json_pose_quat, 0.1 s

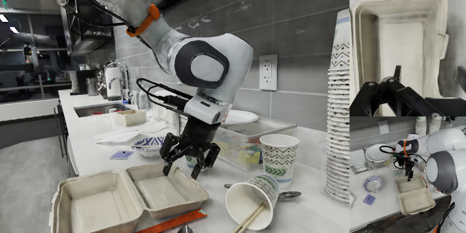R 499 -137 37, -28 33 -90, 88 -29 -38, 79. Camera 151 -544 307, 63 75 -21, 75 -66 -7
{"arm": {"position": [0.499, -0.137, 0.037], "rotation": [0.221, -0.803, -0.553, 0.022], "gripper": 0.079}}

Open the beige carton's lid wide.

{"arm": {"position": [0.497, -0.136, 0.039], "rotation": [0.221, -0.803, -0.553, 0.023], "gripper": 0.078}}
